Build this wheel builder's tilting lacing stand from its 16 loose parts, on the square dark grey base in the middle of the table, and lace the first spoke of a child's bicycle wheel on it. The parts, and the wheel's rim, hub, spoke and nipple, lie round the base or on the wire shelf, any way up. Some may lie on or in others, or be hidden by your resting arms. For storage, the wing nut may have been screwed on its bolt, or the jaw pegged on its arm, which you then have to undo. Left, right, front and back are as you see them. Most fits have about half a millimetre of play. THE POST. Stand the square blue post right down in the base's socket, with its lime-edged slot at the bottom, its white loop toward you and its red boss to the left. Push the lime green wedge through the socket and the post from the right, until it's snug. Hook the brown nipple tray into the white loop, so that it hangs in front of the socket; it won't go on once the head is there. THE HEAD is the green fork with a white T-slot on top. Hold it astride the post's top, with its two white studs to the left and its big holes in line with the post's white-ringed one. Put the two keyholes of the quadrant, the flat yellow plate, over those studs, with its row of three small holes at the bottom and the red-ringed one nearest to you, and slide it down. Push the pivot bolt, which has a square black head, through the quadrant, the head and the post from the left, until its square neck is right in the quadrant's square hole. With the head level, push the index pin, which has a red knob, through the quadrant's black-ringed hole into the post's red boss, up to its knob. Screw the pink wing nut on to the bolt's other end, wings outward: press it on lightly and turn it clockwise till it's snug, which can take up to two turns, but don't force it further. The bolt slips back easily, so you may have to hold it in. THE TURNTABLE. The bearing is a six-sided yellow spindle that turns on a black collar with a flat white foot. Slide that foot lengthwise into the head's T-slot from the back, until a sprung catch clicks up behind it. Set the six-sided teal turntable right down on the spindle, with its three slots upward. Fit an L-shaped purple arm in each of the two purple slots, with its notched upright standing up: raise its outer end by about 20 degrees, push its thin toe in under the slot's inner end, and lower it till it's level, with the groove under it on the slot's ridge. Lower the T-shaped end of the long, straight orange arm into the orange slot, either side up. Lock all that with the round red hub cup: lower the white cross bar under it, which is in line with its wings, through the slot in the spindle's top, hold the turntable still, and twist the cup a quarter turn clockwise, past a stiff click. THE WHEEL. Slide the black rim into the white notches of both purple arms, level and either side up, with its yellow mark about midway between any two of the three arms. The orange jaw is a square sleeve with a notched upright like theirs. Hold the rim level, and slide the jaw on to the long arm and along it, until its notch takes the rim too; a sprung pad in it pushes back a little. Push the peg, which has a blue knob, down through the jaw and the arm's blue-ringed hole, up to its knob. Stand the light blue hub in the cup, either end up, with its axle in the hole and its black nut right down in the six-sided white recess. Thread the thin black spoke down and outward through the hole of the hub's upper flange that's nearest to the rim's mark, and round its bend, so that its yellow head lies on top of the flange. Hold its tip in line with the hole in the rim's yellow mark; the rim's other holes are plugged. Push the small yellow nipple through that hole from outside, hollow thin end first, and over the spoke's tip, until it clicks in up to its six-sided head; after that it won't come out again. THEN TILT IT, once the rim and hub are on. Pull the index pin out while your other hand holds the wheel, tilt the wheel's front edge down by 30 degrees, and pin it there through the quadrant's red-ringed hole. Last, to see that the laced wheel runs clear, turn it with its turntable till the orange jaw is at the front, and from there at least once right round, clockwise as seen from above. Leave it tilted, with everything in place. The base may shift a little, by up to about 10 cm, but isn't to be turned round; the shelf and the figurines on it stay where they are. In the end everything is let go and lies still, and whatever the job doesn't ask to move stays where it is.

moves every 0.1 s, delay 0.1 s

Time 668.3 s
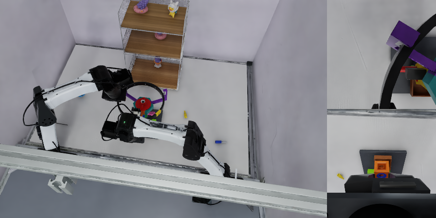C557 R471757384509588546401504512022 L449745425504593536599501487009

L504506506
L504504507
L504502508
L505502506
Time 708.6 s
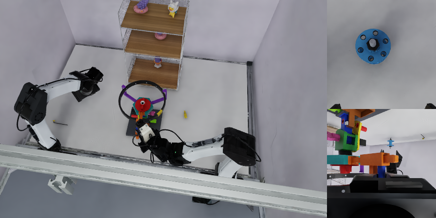C557 R471752387438527573425506434013 L397776455469584545579497561077

L486505509501493504500
L486505508501494504500
L487504509501494504500
L487503509502494504500
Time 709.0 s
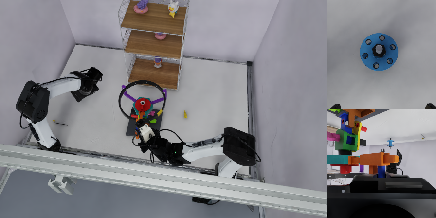C557 R471752387438527573425506434013 L394778456466584543576498565077

L488503508501495504500
L490501507501496503500
L491499506501496503500
L492498505501497503500
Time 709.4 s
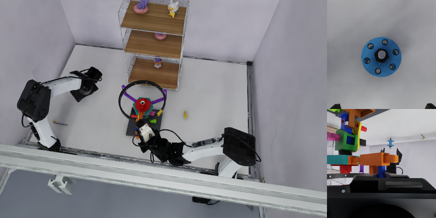C557 R471752387438527573425506434013 L393780457464583542575498566077

L493498505501497503500
L493498505501497503500
L493498505501497503500
L494498504501497503500
L495498502
L497498500
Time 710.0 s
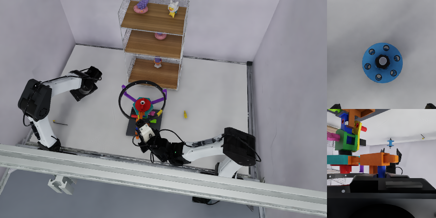C557 R471752387438527573425506434013 L392780458462582542573499568077

L498499498
L499500498
L499500498
hold
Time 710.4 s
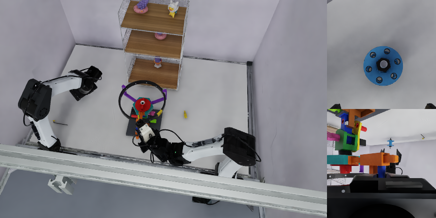C557 R471752387437527573425506434013 L391779458461582542573499569077

hold
hold
hold
hold
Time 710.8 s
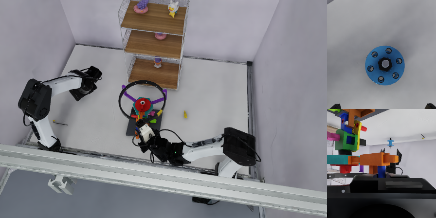C557 R471752387437527573425506434013 L391779458460582542573500569077

L497511510501501499500
L494520519503502498500
L494524523503502498500
L493527518502503498500
L495526511500503499500
L498520505499504499500
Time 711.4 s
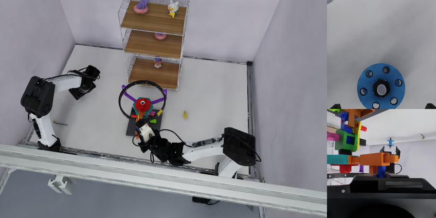C557 R471752387437527573425506434013 L387784464460581543571498570077

L498518505499503499500
L499517504499503498500
L498518503498503498500
L499517500498503498500
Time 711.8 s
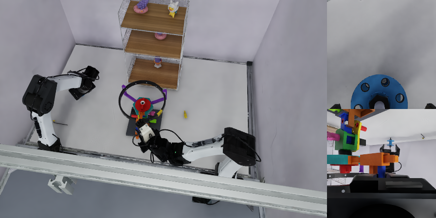C557 R471752387437526573425506434013 L386788466459580543571498570077

L500516499498503498500
L501516499498503498500
L500516500497503498500
L499518500497503498500
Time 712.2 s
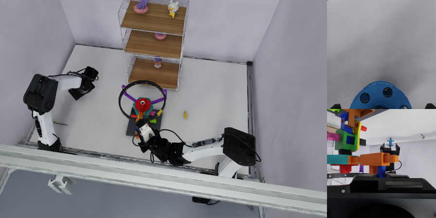C557 R471752387437526573425506434013 L384790467458580543571499571077

L499517499497503498500
L502513499498503498500
L503511497498504497500
L504510496498504497500
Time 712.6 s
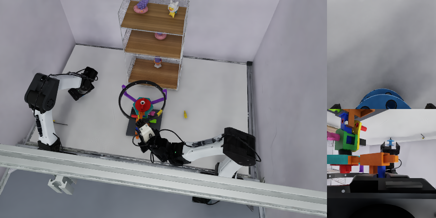C557 R471752387437526573425506434013 L383792468458580542570500571077

L504509496498503497500
L504508496498503497500
L504508497498503498500
L504507497498503498500
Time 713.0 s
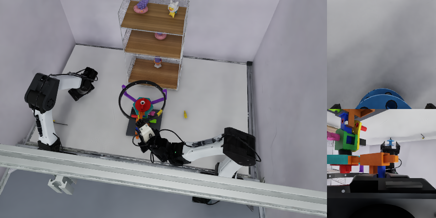C557 R471752387437526573425506434013 L383793468459581542571500570077

L503504498
L502502499
hold
hold
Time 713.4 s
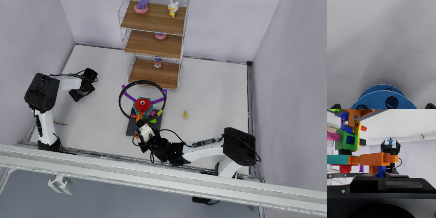C557 R471752387437526573425506434013 L384795467461582541572500569077

hold
hold
L498500497499500501460
L497501494497501502460
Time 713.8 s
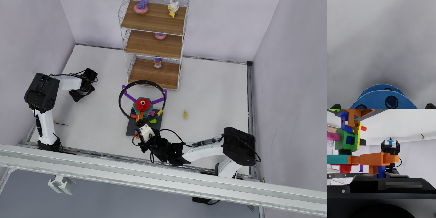C557 R471752387437526573425506434013 L384795467461582541573500569063

L500486494495504503460
L502471494494508503460
L503464494493509504460
L512454500495515503460
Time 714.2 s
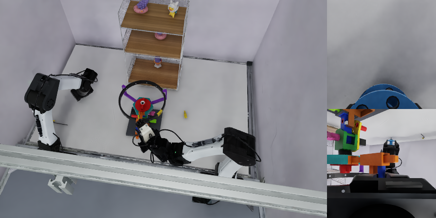C557 R471752387437526573425506434013 L383794465461584538575505566051

L521448508498521502490
L526452508497526503490
L528457505496528504490
L530461502496529505490
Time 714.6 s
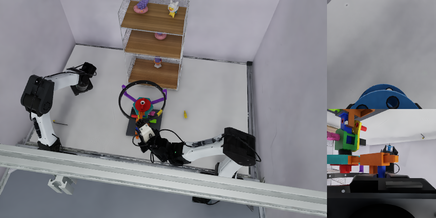C557 R471752387437526573425506434013 L387784467466585541585509552051

L529463501496529505490
L528461500497529505490
L528459500498529505490
L528457499499529505490
